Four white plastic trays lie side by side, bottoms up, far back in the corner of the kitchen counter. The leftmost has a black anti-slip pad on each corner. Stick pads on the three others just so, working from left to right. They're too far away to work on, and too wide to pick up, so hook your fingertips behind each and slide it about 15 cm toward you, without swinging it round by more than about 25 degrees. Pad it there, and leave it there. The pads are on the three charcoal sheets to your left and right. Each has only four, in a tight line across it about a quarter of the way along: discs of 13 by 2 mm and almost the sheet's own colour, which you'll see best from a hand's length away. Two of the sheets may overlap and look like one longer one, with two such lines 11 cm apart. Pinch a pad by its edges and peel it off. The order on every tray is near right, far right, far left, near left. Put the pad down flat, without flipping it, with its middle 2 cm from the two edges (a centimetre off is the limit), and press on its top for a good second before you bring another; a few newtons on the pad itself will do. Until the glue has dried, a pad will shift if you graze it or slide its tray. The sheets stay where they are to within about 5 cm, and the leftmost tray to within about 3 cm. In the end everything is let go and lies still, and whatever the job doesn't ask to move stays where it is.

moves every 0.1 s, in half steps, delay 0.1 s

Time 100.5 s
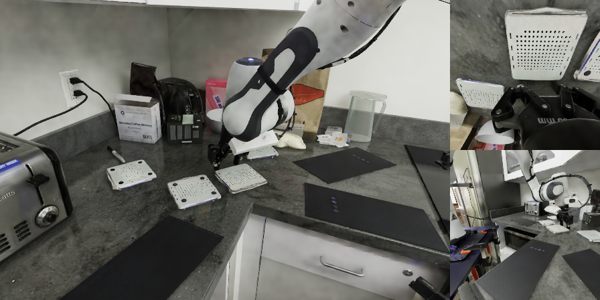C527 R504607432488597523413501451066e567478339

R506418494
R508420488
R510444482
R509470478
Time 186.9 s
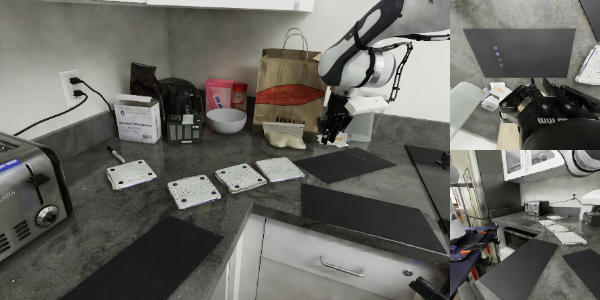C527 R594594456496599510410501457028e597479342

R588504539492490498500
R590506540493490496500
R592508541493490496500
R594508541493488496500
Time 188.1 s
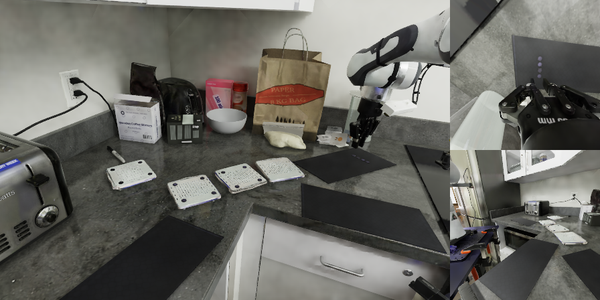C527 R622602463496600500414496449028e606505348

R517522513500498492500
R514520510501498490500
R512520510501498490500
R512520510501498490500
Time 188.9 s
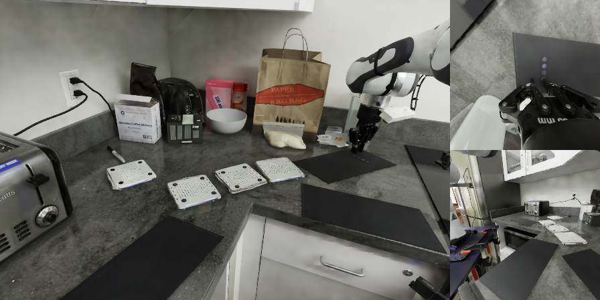C527 R623607464496600500414496449028e606510349

R510500507501496490500
R510500507500496492500
R508500507500498492500
R507502504
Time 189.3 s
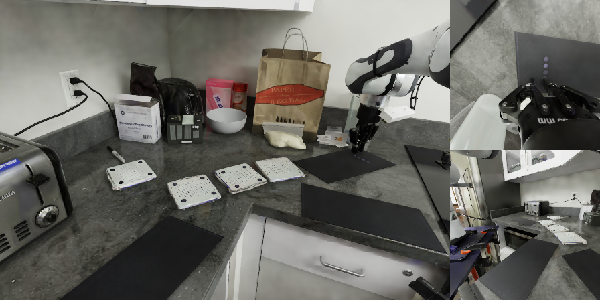C527 R623607465498600500415499448028e606511349

R504502501
hold
hold
hold
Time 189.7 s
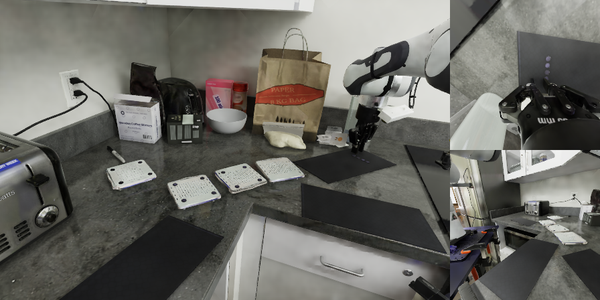C527 R624608465500600500415500447028e605512349

hold
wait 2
R490490491499498502500
R481482482499496502500
R477486478
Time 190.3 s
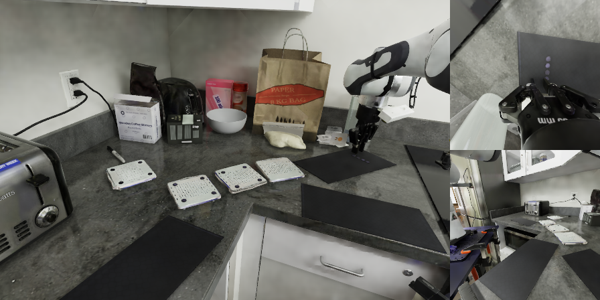C527 R624608465500600500415500448028e605511349

R473490477499494502500
R475496480502494501500
R475502480502494501500
R477504480502494501500
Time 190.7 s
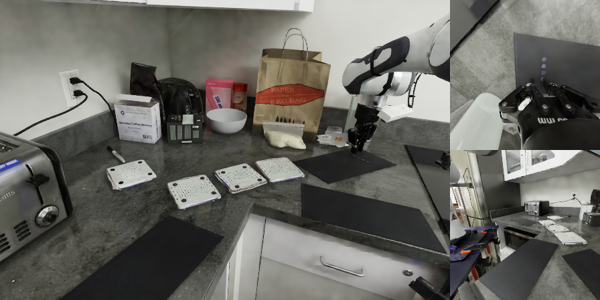C527 R622607463500600499416500446028e605508349

R482502484
R485496487
R488494490
R490492493
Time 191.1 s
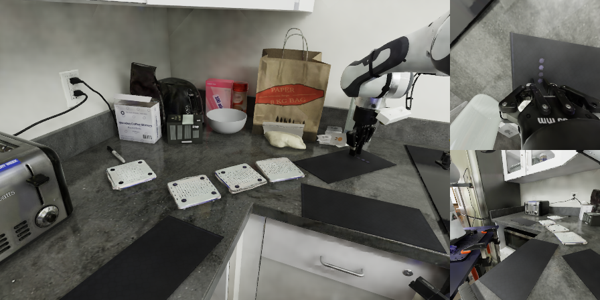C527 R621609462500600499416500445028e604506349

R492492493
R491492495
R491496489
R491506483
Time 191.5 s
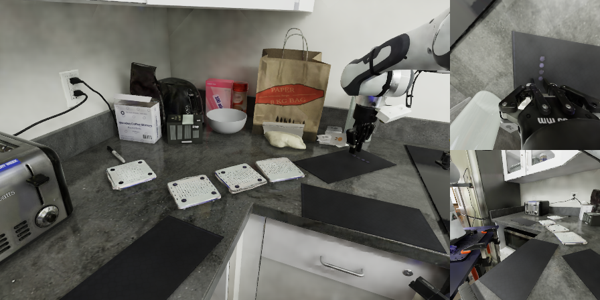C527 R620606463501600502416502445028e604504349

R491514481
R495520484
R499516491
R501510498
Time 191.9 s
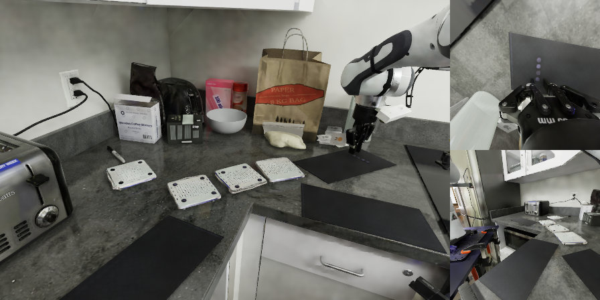C527 R619607461500600500417500445028e605501348

R501502502
R501498504
R500498506
R501498504
R501498504
R501498504
R501500504
R501500504
hold
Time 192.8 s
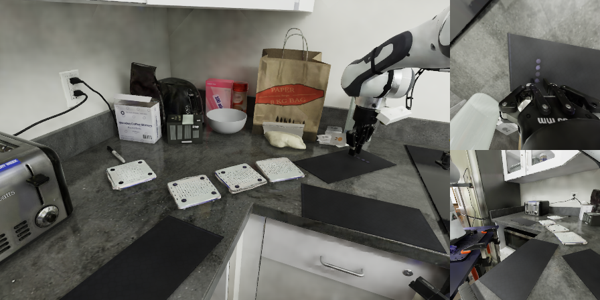C527 R619607461500600500417500445028e605501348

hold
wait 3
R499508502
R499510502
R499516502
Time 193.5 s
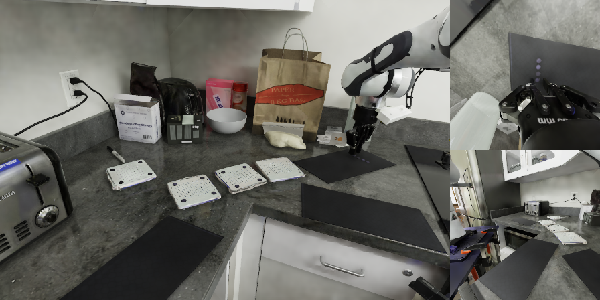C527 R619607461500600500417500444028e605502348

R499518502
R499518502
R499518502
R499516504
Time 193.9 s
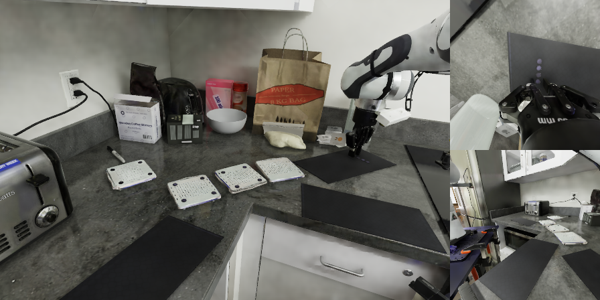C527 R619609461500600500417500445028e605503348

R499516504
R499516504
R499516504
R499516504
R499516504
R499516504
R499516504
R499516504
R499516504
R499516504
R499516502
R499516502
R499516502
R499516502
R499514502
R499512502
R499512502500502500472
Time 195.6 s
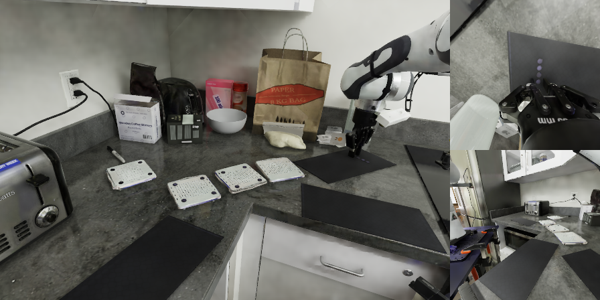C527 R619609461500600500417500445028e605503348

R499512502500502500472
R498512499500502500475
R497512497500502500485
R497514497500502500489
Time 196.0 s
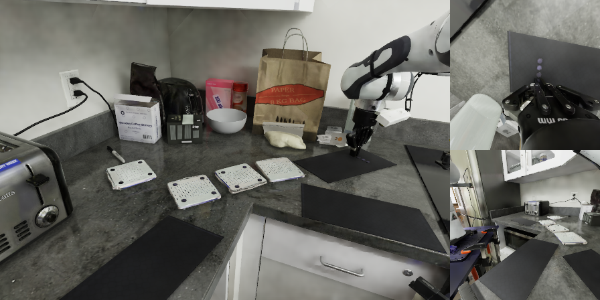C527 R620609461500600501417500445011e605504348

R497514497500502500489
R497512497500502500489
R497512497
R497512497
R497512497
R497512497
R495510494501502496490
R496506493504502493490
R495502488508502488490
R494500486512502481490
R494498486516502476490
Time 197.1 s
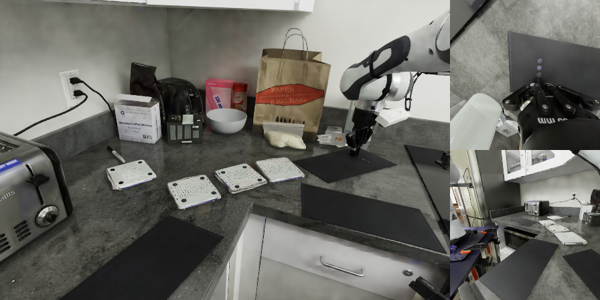C527 R620609462503600502417504444011e604501348

R495498484519502472490
R495496484521502473490
R495496484520502475490
R495488484517502478490
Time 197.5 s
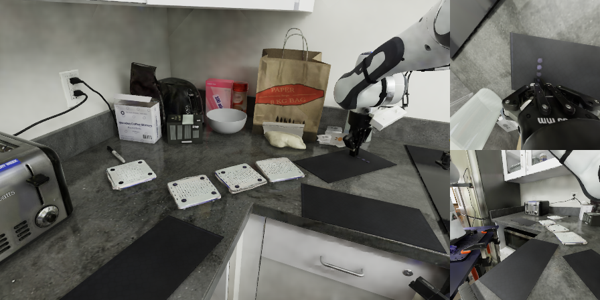C527 R620609462515598509419518445011e600495348

R495482484515502484490
R488448478509504492490
R481416473504504501490
R461408457498504506490
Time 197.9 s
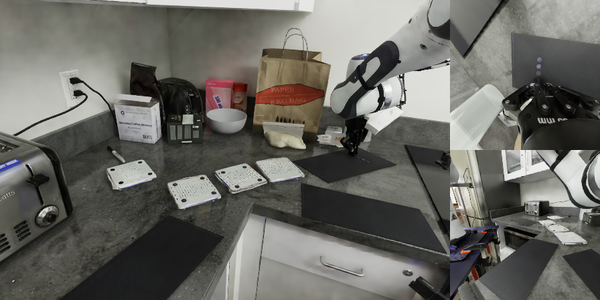C527 R618608462523596515421527446011e596490347

R445408441496504507490
R430422422491504510490
R419444410488504511490
R415460403488506513490
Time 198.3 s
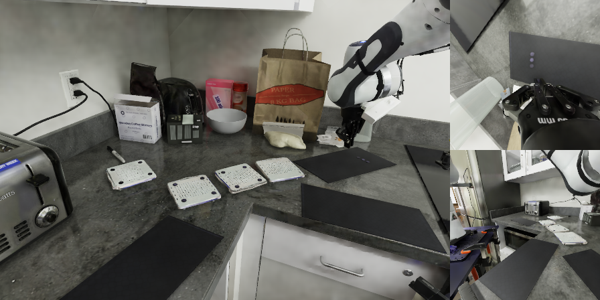C527 R609599459520597516421525445011e594482343

R415468401488506513490
R441472417489506509490
R443470420491506510490
R440470421491506510490
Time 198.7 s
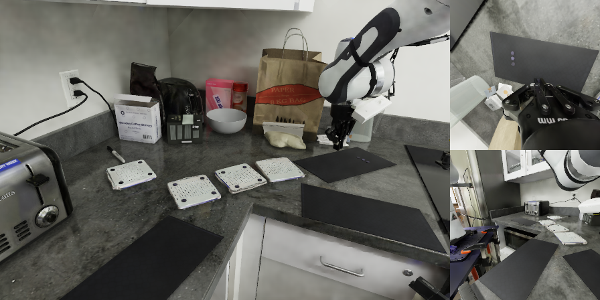C527 R599598452515598512420520444011e592476341

R428470415490506512490
R444470429491506508490
R441468426491506508490
R438468423491506508490
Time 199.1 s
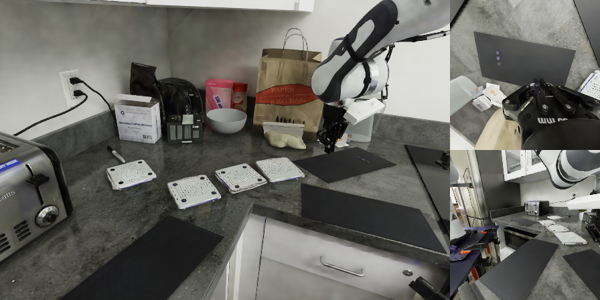C527 R589599446511599509419515443011e590472339

R427470417491506510490
R446470429493504508490
R443468426493504508490
R441468426493506508490
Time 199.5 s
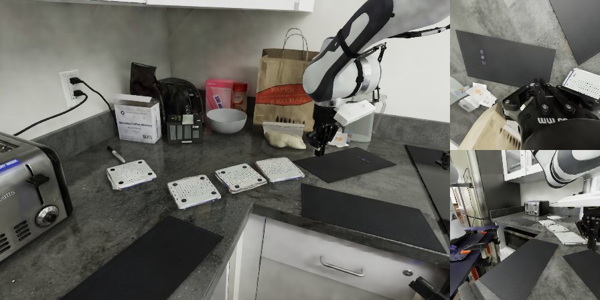C527 R579598439507600506419510443011e588469337

R430470420491506510490
R448470432493506508490
R448476432494504506490
R453482434494504506490
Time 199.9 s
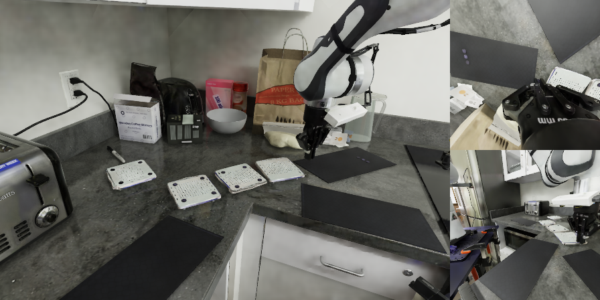C527 R568598432503600503418504442011e586467335

R455486436494506506490
R458486439496506505490
R468484448497506503490
R479488458
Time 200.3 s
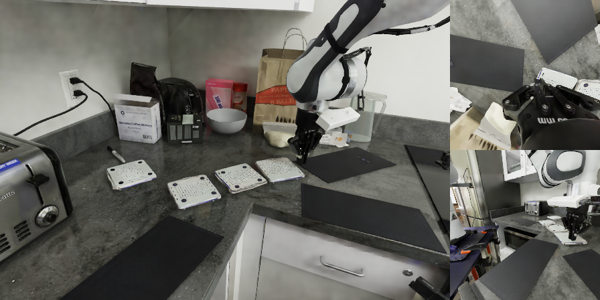C527 R561600427501600500418501442011e585466334

R490490465
R496494472
R497496474
R499498477
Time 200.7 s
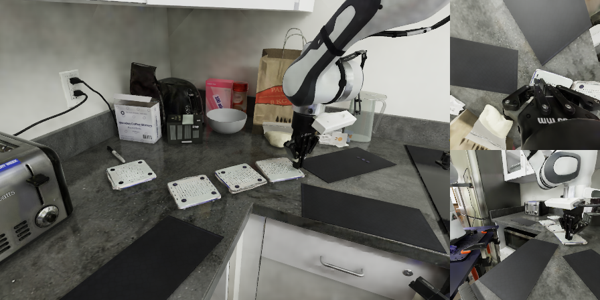C527 R559602425501600499418500443011e584466334

R498502479
R498504480
R499500483
R500496485
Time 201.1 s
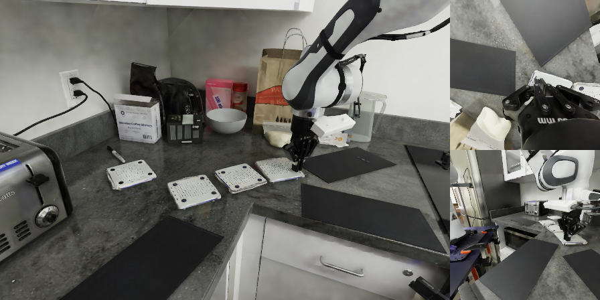C527 R558604424500600499418500443011e584466334

R503490489
R503486489
R503486489
R503486489
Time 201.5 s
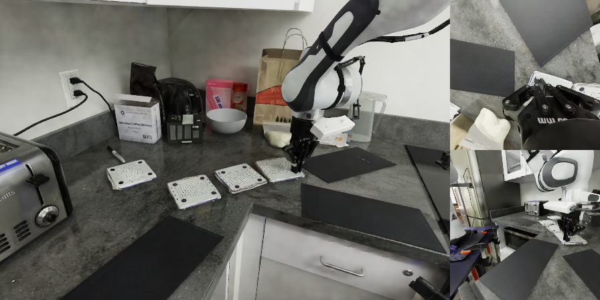C527 R558604424500600499418500443011e583466334

R504488487
R506488487
R505488489
R504488493
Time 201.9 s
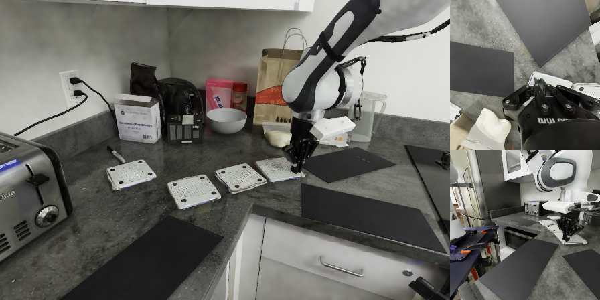C527 R558604423500600500417500444011e583466334

R503490497
R501496498
hold
R500504500
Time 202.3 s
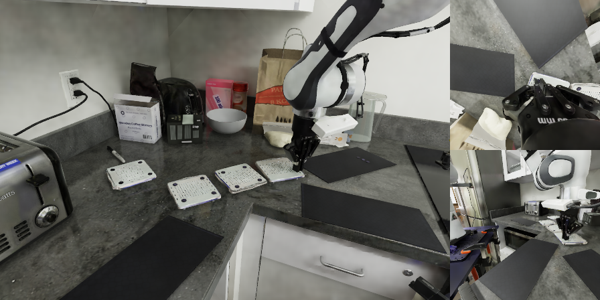C527 R558602422500600500417500445011e583464332

R499504502
R499504502
R499504504
R499504504
R499504504
R499504504
R499504504
R500508506
R503512509
R503514511
R501514511
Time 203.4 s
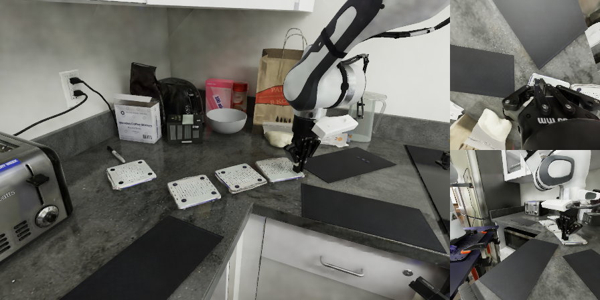C527 R559603421500600500417500445011e583464333

R500510513
R498506512
R498504514
R498502514
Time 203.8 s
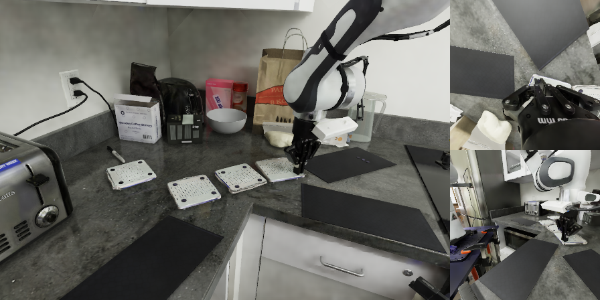C527 R559604421500600499417500445011e583465333

R498504512
R499504510
R500504506
R501502504
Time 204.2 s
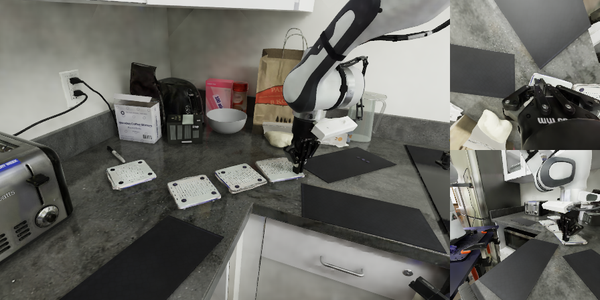C527 R558604422500600500417500445011e583465334

hold
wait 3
R500500500
R500502500
R500502500500500500514
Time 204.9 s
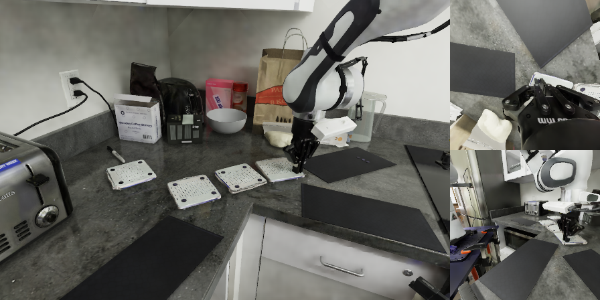C527 R558604423500600500417500445011e583466334

R500502500500500500510
R500498500500500500510
R500496500
R500488500
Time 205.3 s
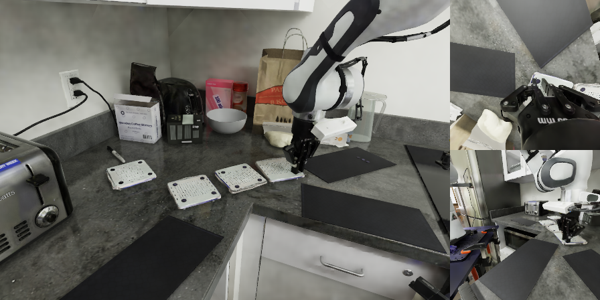C527 R558604423500600500417500445021e583466334

R500478500
R500478500
R501480496
R503484490500500500479
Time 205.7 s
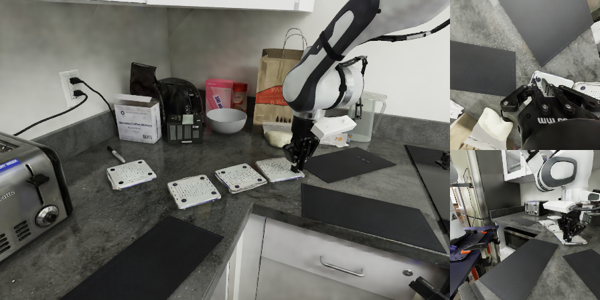C527 R558604424500600501417500444021e583466334

R502484486498500499479
R502488486498500499482
R502492486498500499492
R502496486
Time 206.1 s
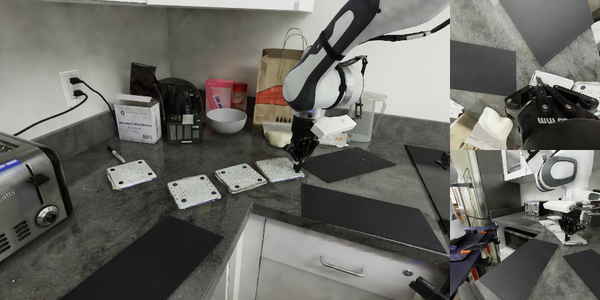C527 R558604424500600501417500444000e583466334

R502502486
R502506486
R502510486
R503514489
R503520489
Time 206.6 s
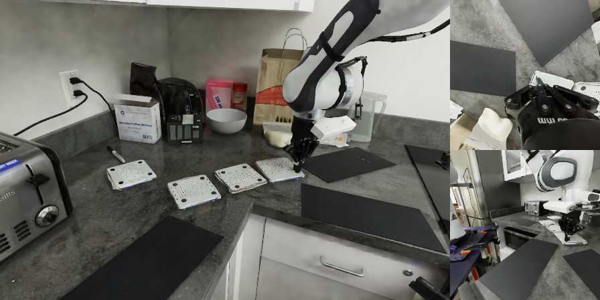C527 R558604424500600501417500444000e584466334

R503520489
R503520489
R503520489
R503520489
R503520489
R503520489
R503520489
R503520489
R503520489
R503520489
R503520489
R503520489
R503520489
R503520489
R503520489
R503520489
R503520489
R503520489
R503520489
R503502489
R503484489
R520456498
R536430507
R561428519498500499514
R580434526498500501510
R589448531496500501507
R565464520495500503500
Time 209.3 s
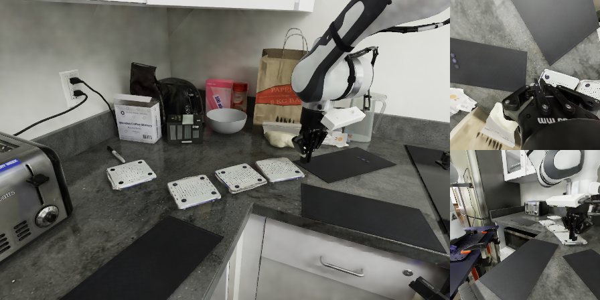C527 R567598429501600503417502444012e586464333

R561474521493502502508
R559482526493502502510
R567486535493502502508
R554490529494502505500
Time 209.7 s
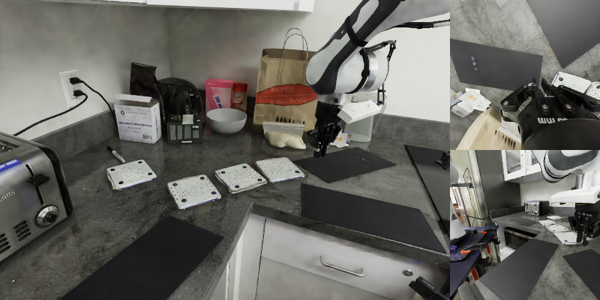C527 R579595434501600503417503444020e591465333

R557492532494502505509
R562492536494500505508
R571490540494500505506
R555488533494502505500
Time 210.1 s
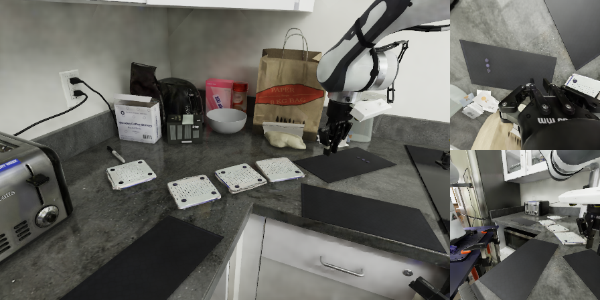C527 R589596439501600503417503444028e594468336

R558490535494502505500
R560490537494502505500
R568488544494500505500
R554488535494502505500
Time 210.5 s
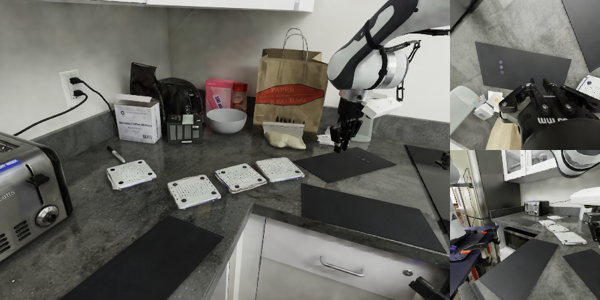C527 R600596444501600503417503444028e598473338

R557490538494502505500
R561492541494502505500
R570492546494502505500
R555492538496502505500
